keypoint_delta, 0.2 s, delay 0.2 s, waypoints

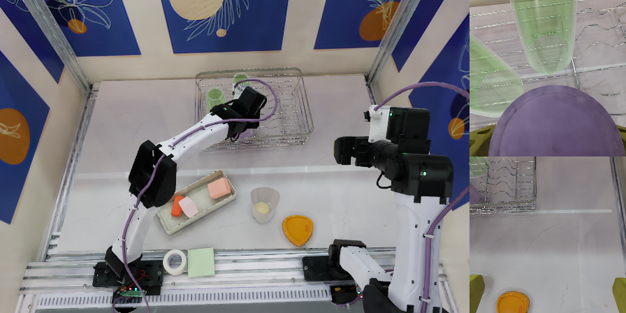R 291 630 390, -1 75 66, 100 0 1, 92. L 5 826 644, 4 70 71, 100 2 -8, 68. Camera 968, -2 86 50, 100 2 0

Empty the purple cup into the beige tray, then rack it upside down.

R501500500493501498502502499 L498519505465499502546504495
